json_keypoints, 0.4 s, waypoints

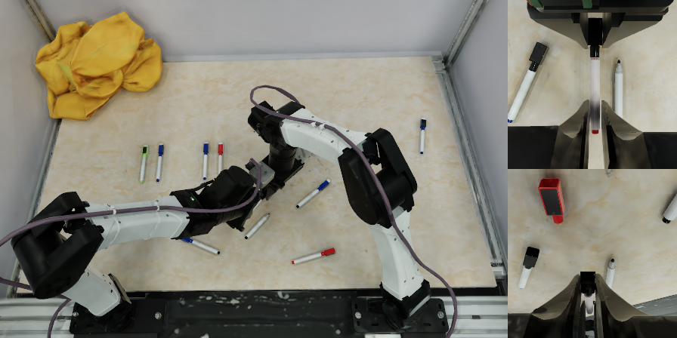R 285 -28 49, -7 6 -100, -69 -72 1, 12. L 232 21 58, 49 -46 -74, -68 -74 0, 8. Camera -162 -22 975, 48 3 -87, 0 -100 -3
{"right": {"points": [293.2, -35.3, 168.3, 295.8, -16.4, 48.7, 273.5, -39.6, 48.9]}, "left": {"points": [173.2, 75.7, 146.8, 222.9, 10.7, 57.9, 241.8, 31.2, 57.8]}}

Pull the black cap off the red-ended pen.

{"right": {"points": [317.4, -54.7, 170.0, 325.6, -48.4, 50.0, 311.5, -62.6, 50.0]}, "left": {"points": [168.5, 85.0, 143.4, 211.5, 31.2, 44.6, 225.6, 45.4, 45.0]}}
